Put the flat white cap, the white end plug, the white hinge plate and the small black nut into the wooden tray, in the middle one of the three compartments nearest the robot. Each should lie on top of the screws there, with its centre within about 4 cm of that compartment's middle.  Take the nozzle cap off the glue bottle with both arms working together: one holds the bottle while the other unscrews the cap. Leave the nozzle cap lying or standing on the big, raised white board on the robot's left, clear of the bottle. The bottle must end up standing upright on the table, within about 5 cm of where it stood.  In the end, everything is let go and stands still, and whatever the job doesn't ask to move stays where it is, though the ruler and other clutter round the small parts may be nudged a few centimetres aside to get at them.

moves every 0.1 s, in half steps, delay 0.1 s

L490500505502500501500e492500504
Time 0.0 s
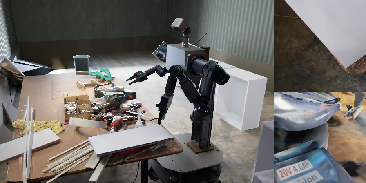C520 R475684804411535470468499595092e610661850 L532676591478597489531518593092e585651573

R497496501 L462498522508498503500e474500514
R498496499 L430496545512496502500e451496529
L404492565516498504500e431492543
L387488582519498507500e421486554
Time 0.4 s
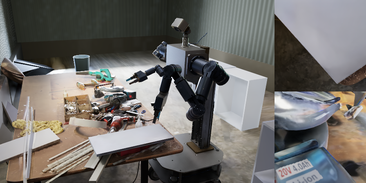C520 R475684804411535470468499595092e610661851 L519676599477597497529510595092e576649578

L378480596517498506500e413476564
L379472605513500505500e410462572
L386464609511502506500e415454575
L403464603507502505500e428452574
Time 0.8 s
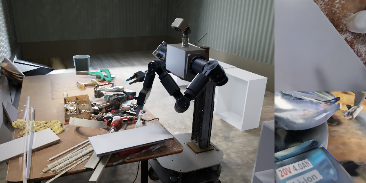C520 R475684804411535470468500595092e610661851 L493671621473596507527501596092e559643592

L423466589502502505500e443454564
L443472569e460462551
L468482541e478476532
L488490515e492492510
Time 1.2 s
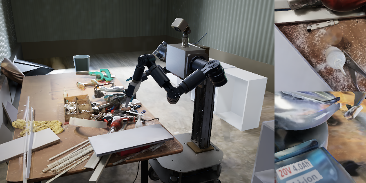C520 R475684804411535470468500595092e610661850 L480666636471595508528500596092e550636602

L497496503
hold
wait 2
R495488479497496503500e489512502
R483456419487484512500e459540506
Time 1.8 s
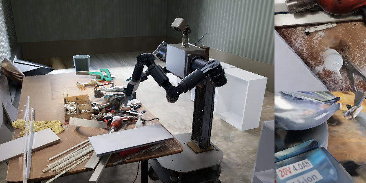C520 R475683803411534469467500594092e606664851 L480665636471595508528500596092e549635604

R481414355477468522500e423568508
R496380313475456529500e389582506
R523364298475448533500e366582505
R553366308481446534500e355570500
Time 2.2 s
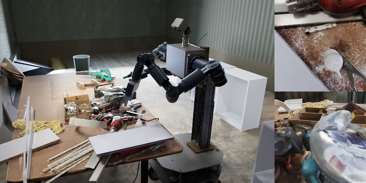C520 R474660765422509438439507579092e588677852 L480665636471595508528500596092e549635604

R570392343489452530500e365550498
R570424383495460526500e390530498
R545456435499476515500e433514497
R516486478499492504500e475504497
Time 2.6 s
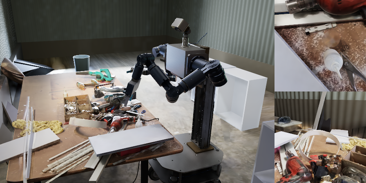C520 R487643739443493418418498558092e566685851 L480665636471595508528500596092e549635604

R503498497
hold
hold
hold
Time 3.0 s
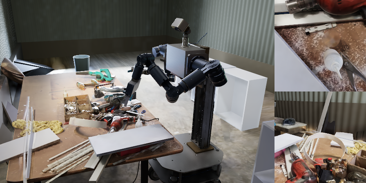C520 R488642738443492418418498557092e563686850 L480665636471595508528500596092e549635604

R502506490501498498500e493502495
R509520463499494491500e483508483
R523536425497486484500e469516463
R537550392497480480500e456520446
R553560366499476474500e442520430
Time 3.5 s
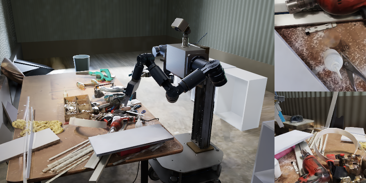C520 R493650723451497413413509549092e556688843 L480665636471595508528500596092e549635604

R571568347503472474500e428516416
R583578337510470474500e420508405
R592584336515472478500e415498395
R595592343519474482500e412484391
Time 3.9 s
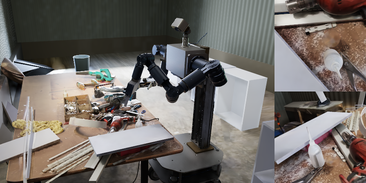C520 R510668688471512405409526531092e541690824 L480665636471595508528500596092e549635604

R582596362525480490500e413470389
R560600383529488498500e419456390
R529598404530494505500e426446394
R495590421528502510500e436438400
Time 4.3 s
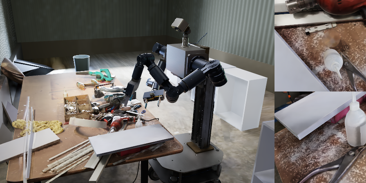C520 R523691662482533408407524527092e524682801 L480665636471595508528500596092e549635604

R463572438524510517500e448432409
R441552453518514521500e459434421
R428528465512514519500e469440438
R427510473508514520500e480448450
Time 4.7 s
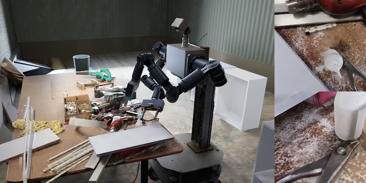C520 R512704652468543416408508539092e514670784 L480665636471595508528500596092e549635604

R440498483505512517500e488462464
R467496490503506510500e495478479
R489498496e498492493
hold
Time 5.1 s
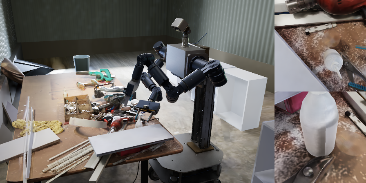C520 R503704649460542419410500544092e512663778 L480665636471595508528500596092e549635604

hold
hold
hold
R499502496500500500476 L510508502499506497464
R497504490500500500476 L518516504498512495464
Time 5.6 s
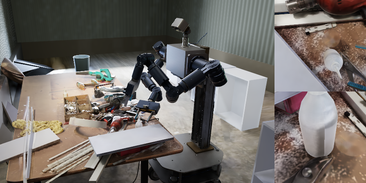C520 R503704649460542419410500544075e512663778 L480665636471595508530501596074e549635604

R495504490500500500493 L519520505496514494483
R497506490 L522520504496514494500
R498504493 L518516502498510495500
R496504492 L518514502498510495500
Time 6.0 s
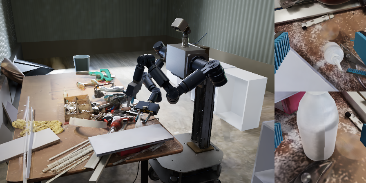C520 R502705647460543419410500544069e513663776 L485669637476597508539502592058e550637603

R497506490 L520516503496514494500
R497504490 L520520503496514494500
R497504490 L520518503496512494500e502514505
R497504490 L518514502498510495500
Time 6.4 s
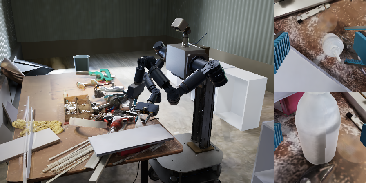C520 R501706645460543419410500545069e514662775 L489673637482598507548503588058e550638603

R497504490 L518516504498512495500
R497504490 L518520502496514494500
R497506490 L519520505496514494500
R497506490 L520518503496512494500
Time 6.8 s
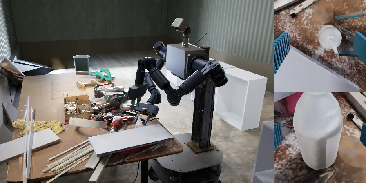C520 R500707643460543419411500545069e516661773 L493677639486599506557503582058e551640603

R498504493 L516514502498510495500
R498504493 L510518502498510495475
R497504490 L508520501496512494475
R497504490 L508520501496512494492e501494492
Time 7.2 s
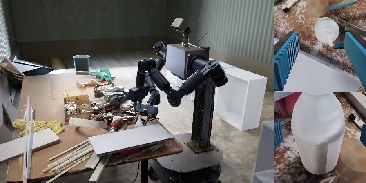C520 R500708641460543419411500545069e517661771 L496681638491599505564503577035e551641603

R498504493 L508518503497510497500e501494492
R498504493 L506516500497508497500
R498502493 L504514499498508495500
Re496490494 L502508501
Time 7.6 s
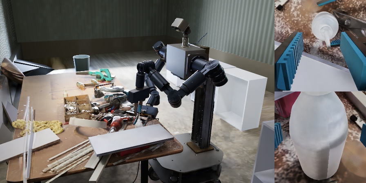C520 R499709640460542419410500545069e518660770 L497684639494600503569502572034e551641603

R499502497e495490496 L502508501498504499500
R497502497 L502512501498506499500
R497502497 L500512500499504497500
R499502496 L501510498499504497500
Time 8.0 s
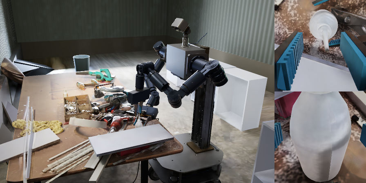C520 R499709639460542419410500544069e519659769 L498687639496600502572501570034e551641603

L500508500499504497500
R499502497 L500508500499504497500
L500506500
R499500497 L500506500500504500500
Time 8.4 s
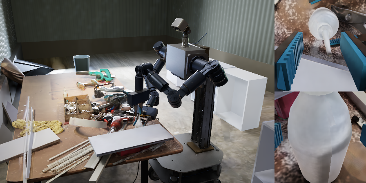C520 R499710638460542419410500545069e519659768 L498688639497600502574501567034e551641603

R499500497 L500506500
R501502498 L500506500499502497500e498508510
R501502498 L500506500e498508512
L500504500498502499500
